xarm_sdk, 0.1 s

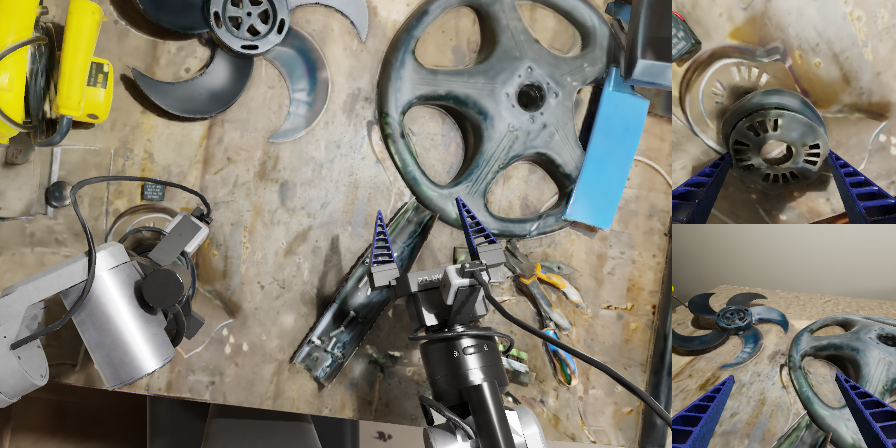R 333 -217 154, 95 16 -28, 16 -99 -1, 103. L 236 124 33, 4 -2 -100, -61 -79 -1, 94. Camera 297 3 861, 3 -16 -99, -1 -99 16
right.set_servo_cartesian([333.1, -217.0, 154.0, -178.5, -74.0, 7.9])
right.set_gripper_position(850)
left.set_servo_cartesian([236.0, 124.1, 32.8, -179.6, -2.4, -37.9])
left.set_gripper_position(773)

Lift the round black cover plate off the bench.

left.set_servo_cartesian([233.9, 123.3, 43.2, -179.8, -1.9, -38.0])
left.set_gripper_position(436)
